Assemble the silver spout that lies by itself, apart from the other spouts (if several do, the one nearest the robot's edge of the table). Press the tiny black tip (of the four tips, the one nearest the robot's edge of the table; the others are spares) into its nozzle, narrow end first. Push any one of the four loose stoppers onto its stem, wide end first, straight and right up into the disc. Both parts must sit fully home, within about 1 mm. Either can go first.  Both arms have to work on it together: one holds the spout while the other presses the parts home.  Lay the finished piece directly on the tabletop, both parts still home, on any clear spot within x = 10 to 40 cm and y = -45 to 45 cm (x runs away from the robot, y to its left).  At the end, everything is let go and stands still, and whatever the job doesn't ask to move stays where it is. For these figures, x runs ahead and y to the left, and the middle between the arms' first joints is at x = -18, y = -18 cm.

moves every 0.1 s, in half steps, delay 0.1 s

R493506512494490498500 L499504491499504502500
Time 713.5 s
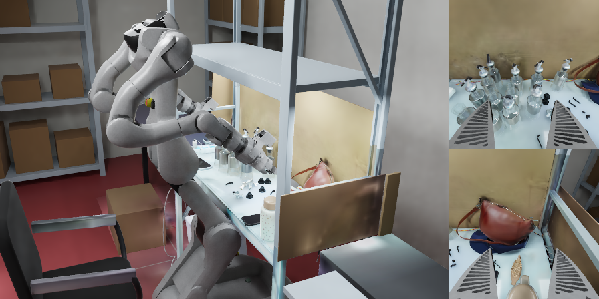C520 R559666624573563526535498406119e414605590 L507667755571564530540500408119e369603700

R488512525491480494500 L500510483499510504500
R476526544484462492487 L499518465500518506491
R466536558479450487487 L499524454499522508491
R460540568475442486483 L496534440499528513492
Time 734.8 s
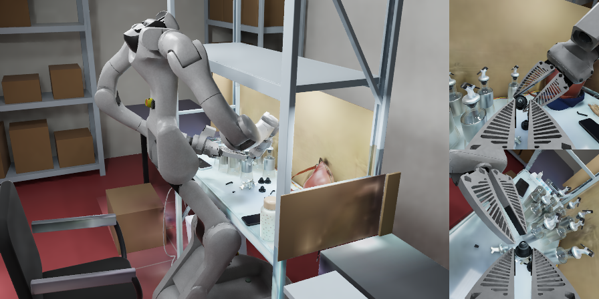C520 R531687725485572568558451564033e501615592 L522681723596528497498496400024e375604726

R511512483497518514490 L487528490546556509500
R512514481495520517490 L488530493546558509500
R511516477496522520490 L489526496546556509500
R514516475496526522490 L491524496546556509500
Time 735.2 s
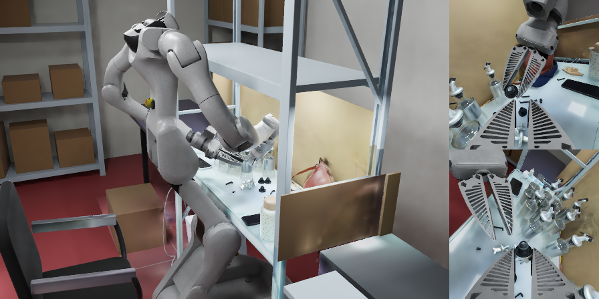C520 R533687722486571569571458557033e500616591 L519687720586541470458524412024e380599744

R512520475495526524490 L490524494546556509500
R511518477495526524490 L491524494544556509500
R511518477495526524490 L491524496544556509500
R510518476495526524490 L494522500546556508500
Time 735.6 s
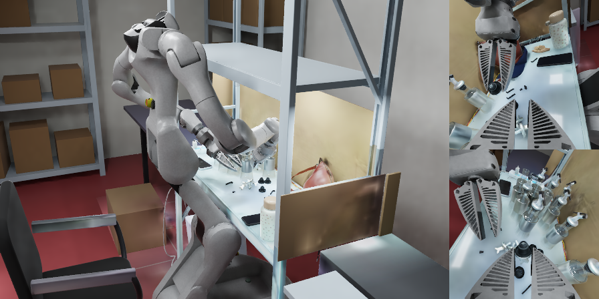C520 R536689718487570570585472544033e497617591 L515694717567558454427542447024e390593757

R510518476495526524490 L496520500546556508500
R510518476495526524490 L499520504545556507500
R510518476496526522490 L502518505545554507500
R510518476496526522490 L503514503545556505500
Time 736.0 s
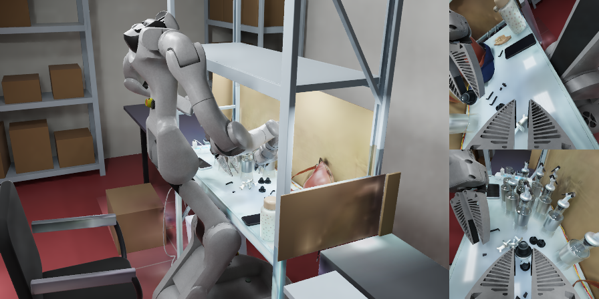C520 R539691714488570571595488528033e494619591 L511701715542578453411545495024e403590766

R509516478495526524490 L507512503543556504500
R511516478495526524490 L508512501543556504500
R510516480496522520490 L512514498543554504496
R508518480495520517490 L510514496541554505500
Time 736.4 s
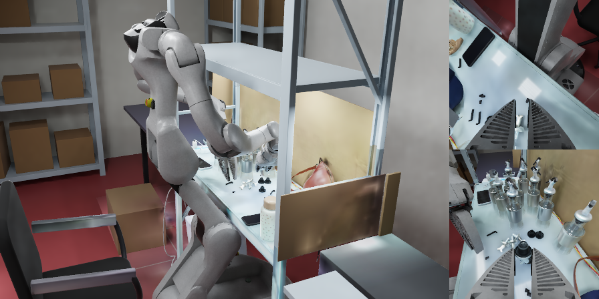C520 R542693711489569571599503512033e491620592 L508707715519593468416533543024e418593768

R505514483496518516490 L511518494539552505500
R504512484497514512490 L512522496537550504500e590516484
R503510488496510509490 L515528495523532501500e571506489
R502510490497508507490 L528528507512512496500
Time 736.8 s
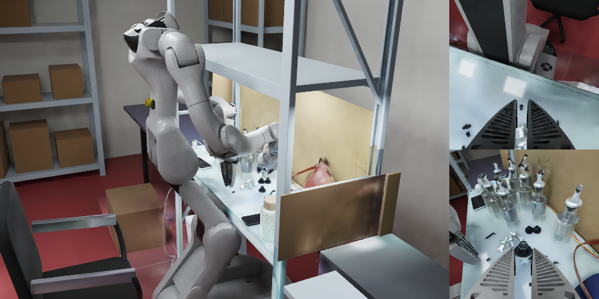C520 R543694709490569571599513502033e490620592 L506713713506599488436513576020e433598765

R503508493498506506490 L516518504505504498500
R503508493 L505506498
R500508494 L504500501
R502506494
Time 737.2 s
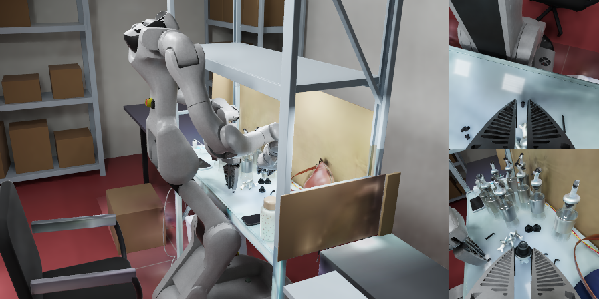C520 R543695708490570571599515499033e490620593 L508716714506599492439510578020e438599763

R502506494
R501504496
hold
hold
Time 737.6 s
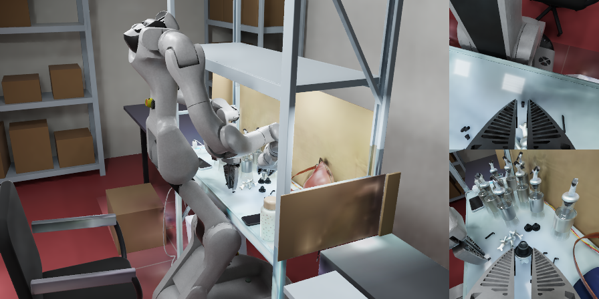C520 R544695708490570571599516498033e490620593 L508716714507599492439510579020e438599763

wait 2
L500510500
L501522498499498502500
L501522498
L503516499e516494504
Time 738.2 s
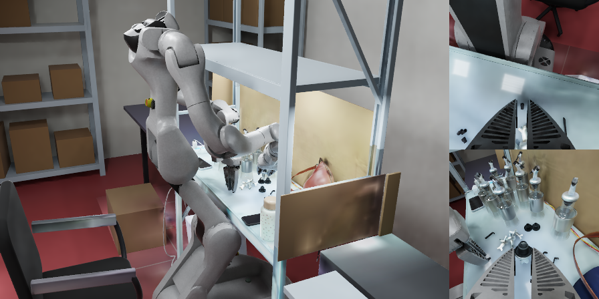C520 R544695707490570571599516498033e490620593 L508719714506599492439510578020e439599763

L503510499e514488508
L508502507
L506502507501498498493
L500502504500500500493
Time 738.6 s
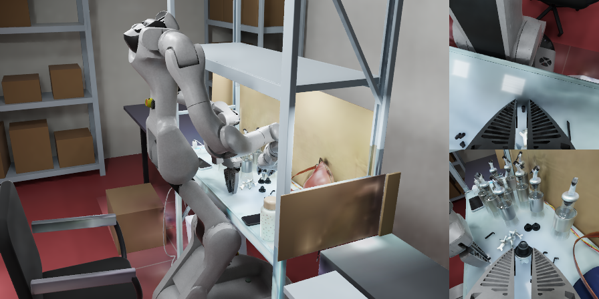C520 R544695707490570571599516498033e490620593 L508721713506599491439510579018e441598763

hold
hold
hold
hold
L498500499500498500488
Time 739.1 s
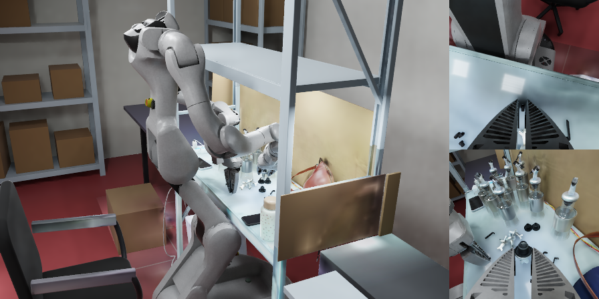C520 R544695707490570571599516498033e490620593 L509721713506599492439510579013e441598763

L498500499500498500488
L501500498500500500495
L500500500500500500495
L500500500500500500495
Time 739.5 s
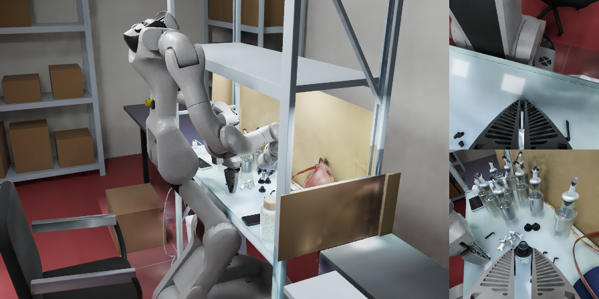C520 R544695707490570571599516498033e489621593 L509721713506599492439510579006e440598763

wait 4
R498502499502506505490 L500484500
R496502500503510510490 L503468499501500498495
R489504500503518519490 L510468502511508483495
R488504502508524524490 L514478501521516469495
R481506503509530532490 L513486494524520462495e459500505
